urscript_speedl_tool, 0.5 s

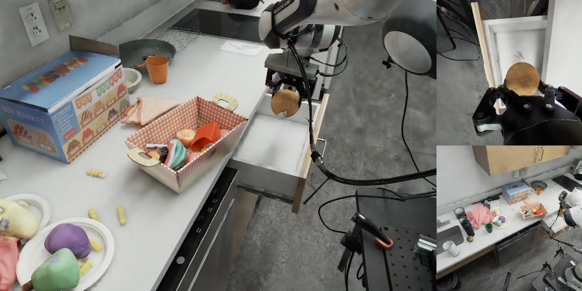R 207 574 881, -5 100 3, -90 -6 44, 77. Camera 819, 0 65 76, 100 0 0

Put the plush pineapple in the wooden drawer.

speedl(in_tool([-0.066, -0.009, 0.125, 0.10, 0.01, -0.07]), a=5)
rq_move(146)
